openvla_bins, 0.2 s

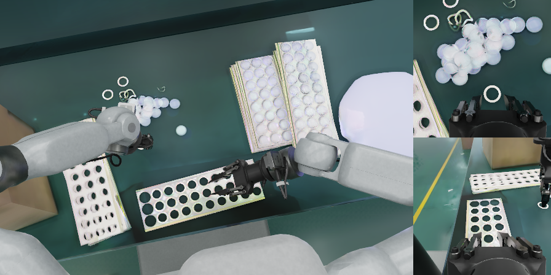R 17 135 1117, -76 34 55, -22 -94 26, 31. L -194 19 1223, 1 11 99, 100 9 -3, 43. Camera 1208, 0 -26 -96

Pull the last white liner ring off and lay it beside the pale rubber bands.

128 128 128 128 128 128 89 128 129 131 128 128 128 125
